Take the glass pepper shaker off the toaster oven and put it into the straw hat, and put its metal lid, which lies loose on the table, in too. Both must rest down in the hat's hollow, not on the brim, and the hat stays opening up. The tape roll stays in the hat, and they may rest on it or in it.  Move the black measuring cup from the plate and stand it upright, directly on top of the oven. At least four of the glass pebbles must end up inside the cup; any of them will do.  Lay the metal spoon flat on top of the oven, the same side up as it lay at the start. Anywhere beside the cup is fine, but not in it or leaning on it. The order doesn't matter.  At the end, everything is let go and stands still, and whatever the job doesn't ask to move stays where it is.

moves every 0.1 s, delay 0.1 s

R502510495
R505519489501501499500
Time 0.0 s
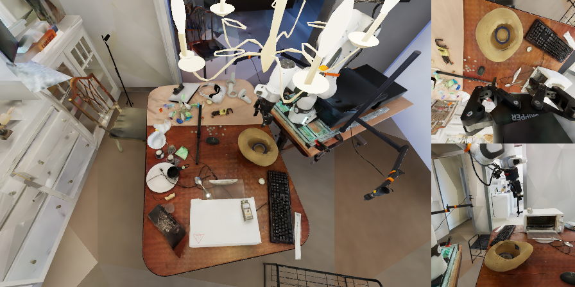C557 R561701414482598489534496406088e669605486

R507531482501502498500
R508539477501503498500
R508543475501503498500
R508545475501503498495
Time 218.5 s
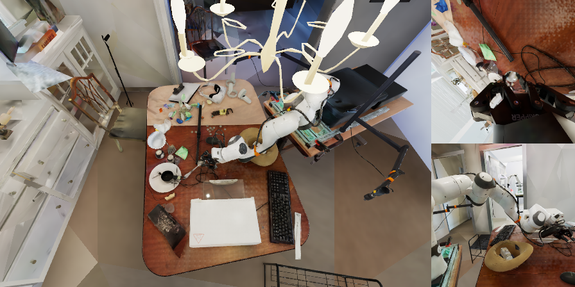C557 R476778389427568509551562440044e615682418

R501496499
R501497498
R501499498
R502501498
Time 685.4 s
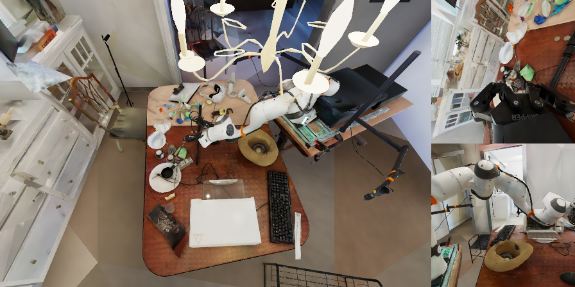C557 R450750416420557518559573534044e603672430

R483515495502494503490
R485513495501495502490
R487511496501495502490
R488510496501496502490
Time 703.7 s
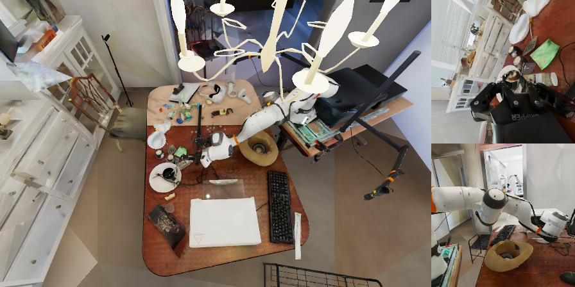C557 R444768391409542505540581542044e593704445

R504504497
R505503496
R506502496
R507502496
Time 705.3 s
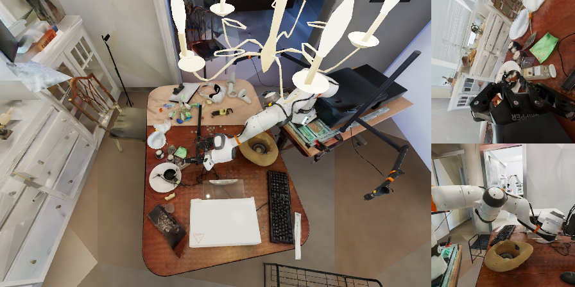C557 R448770386409542504539582542044e595702441

R503500504
R502501505
R501503506
R500503506
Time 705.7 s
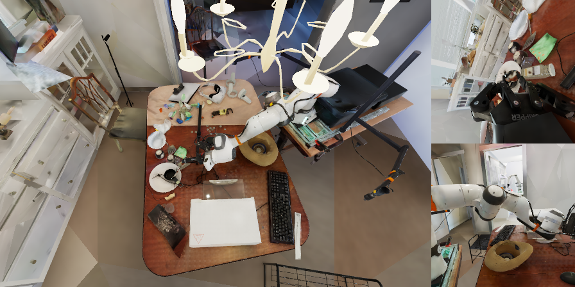C557 R448769386409542505540581542044e596700439

R500503504
R499501502
hold
hold
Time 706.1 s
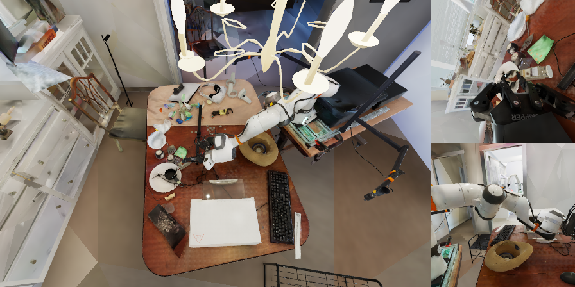C557 R449770387410543507542581542044e596699439

hold
hold
hold
hold
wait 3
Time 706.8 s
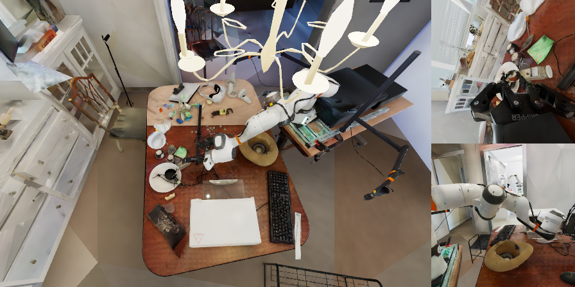C557 R449770388410543507542581542044e596699439

hold
hold
hold
hold
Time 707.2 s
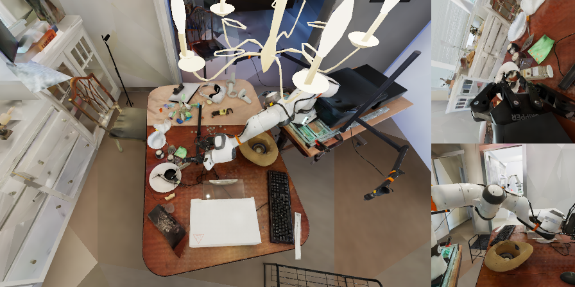C557 R448769387410543507541581541044e596699439

hold
R499499503
R498496506
R498488506
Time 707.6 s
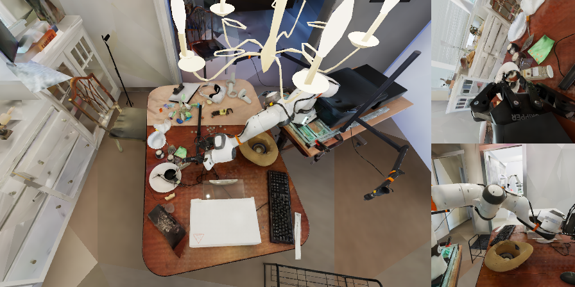C557 R448769387410543507541581541044e596699439

R499481506
R507472504
R515466502
R526462500
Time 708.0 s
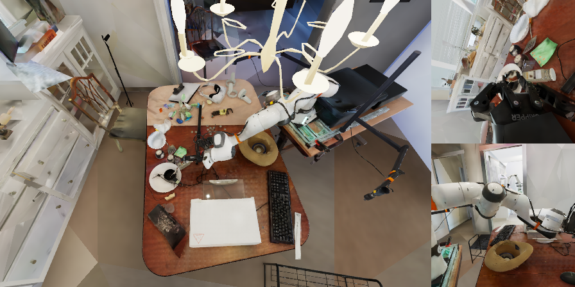C557 R447764388409541506540581543044e597694437

R535461499
R545463496495504497490
R553465495491506494490
R556470494488508492490e544433470
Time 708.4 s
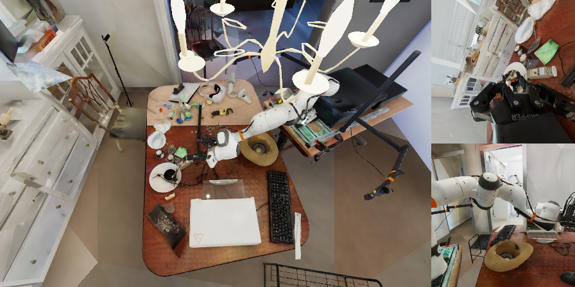C557 R454754383409541505539582542044e603683429

R556474494487508491490
R551480497487507491490
R551483497487507491490
R551485496486507491490
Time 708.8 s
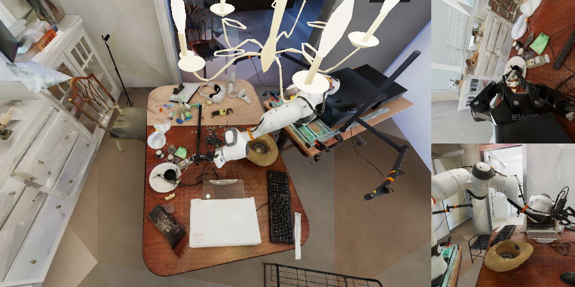C557 R466746377411545505544584531044e613670422

R548485496487507491490
R549484495486507491490
R549482494485508491490
R546482496486508491490
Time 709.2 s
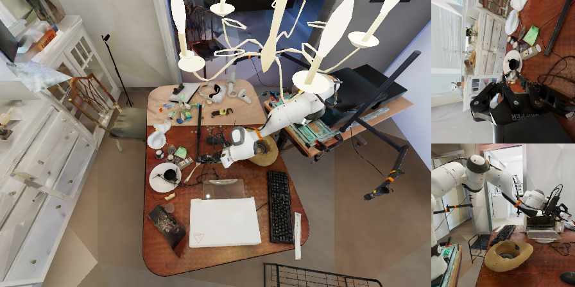C557 R478742371414551502550584520044e620660420

R548482496486509491490
R549482496486509491490
R547484497486509491490
R548484497486509491490
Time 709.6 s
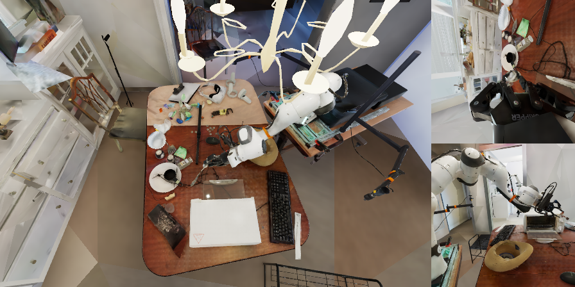C557 R489736365417556499555583507044e626651421

R548483497486510490490
R545484498487509491490
R546483497486509491490
R548484496486509491490
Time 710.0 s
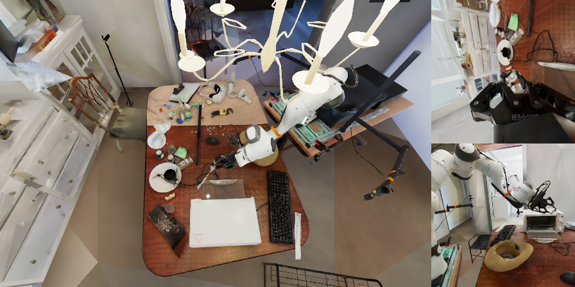C557 R500731359420560496560580495044e632643423

R545486497487509491490
R545488494487509491490
R545489491486509490490
R542491492487509491490
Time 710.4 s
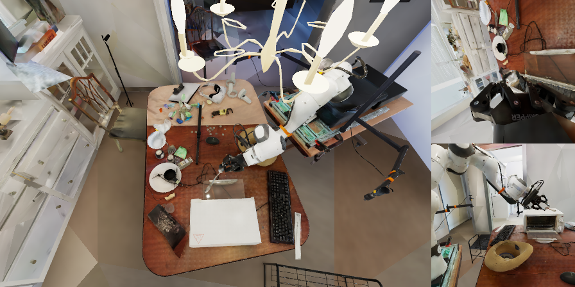C557 R511727353423564492564575483044e637636425

R541493489486508489490
R540495486484508488490
R531497492487506490490
R529499491486505488490
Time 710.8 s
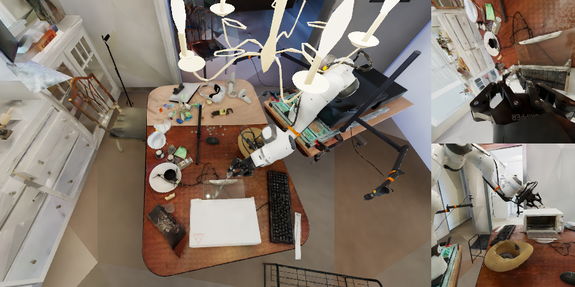C557 R522724345428568487568567471044e640632428

R528501488484504487490
R528503482481503485490
R527504478480502484490
R525506476480502484490
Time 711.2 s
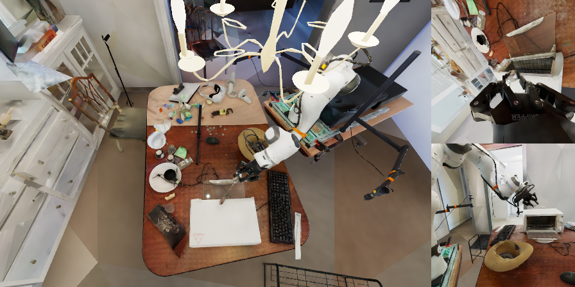C557 R530724337435573478574554460044e639631430

R522506475480501484490
R520507473480500485490
R518507472481500486490
R516507471481501486490
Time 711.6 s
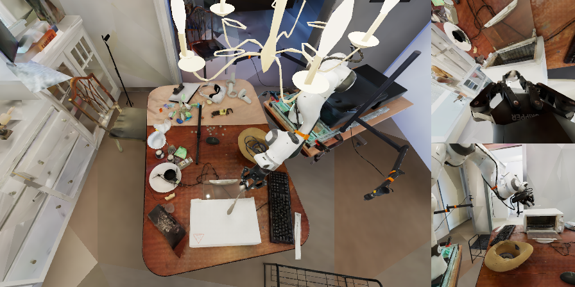C557 R538727326447576463581533452044e634631432

R514508469481501486490
R511514468481501487490
R507520467481501487490
R497532471486502491490
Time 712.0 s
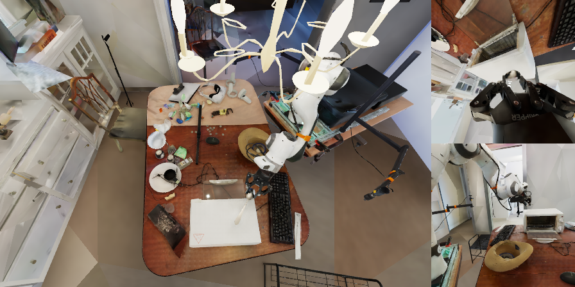C557 R545727316459575448585511448044e627633434

R490539475492502495490
R486540479496502498490
R488534483497502499490
R489529486497502499490
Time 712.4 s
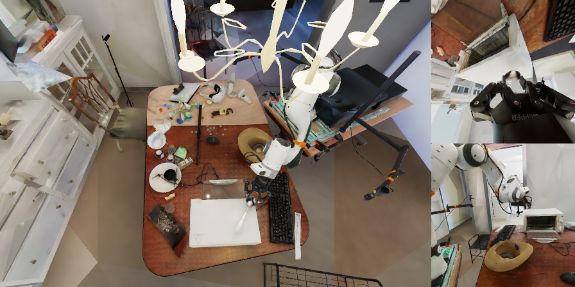C557 R545735309463573443585502448044e620641431

R490525491
R490522494
R491520496
R492518497
